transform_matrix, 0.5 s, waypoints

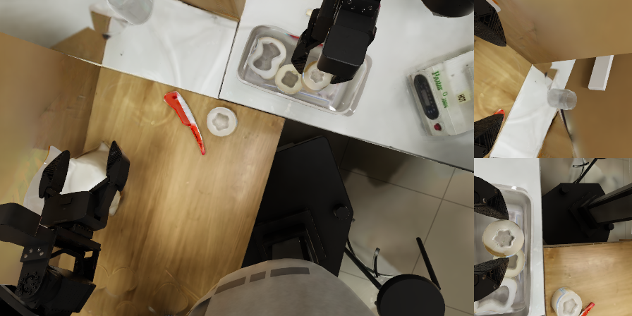R 340 -215 119, -33 27 -90, 63 78 0, 55. L 367 221 197, 79 -13 -60, -17 -99 -1, 92. Camera 281 -103 700, -6 15 -99, -35 -93 -12
right matrix: -0.701 0.632 -0.332 0.340 0.571 0.775 0.270 -0.215 0.428 0.000 -0.904 0.119; gripper: 0.055
left matrix: 0.594 -0.168 0.787 0.367 -0.106 -0.986 -0.130 0.221 0.798 -0.006 -0.603 0.197; gripper: 0.092

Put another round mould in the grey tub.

right matrix: -0.708 0.622 -0.334 0.347 0.562 0.783 0.266 -0.226 0.427 0.001 -0.904 0.119; gripper: 0.014
